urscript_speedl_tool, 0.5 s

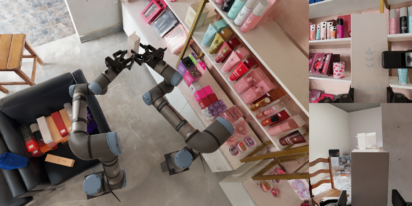R 2 892 715, -77 0 64, 64 6 77, 69. L -24 936 715, 63 -17 76, 77 0 -64, 46. Camera 1520, 11 92 39, 99 -12 0

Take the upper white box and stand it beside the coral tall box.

speedl(in_tool([0.000, 0.001, -0.001, 0.00, 0.00, 0.00]), a=5) # right
rq_move(234) # right
speedl(in_tool([0.000, 0.000, 0.000, 0.00, 0.00, 0.00]), a=5) # left
rq_move(238) # left
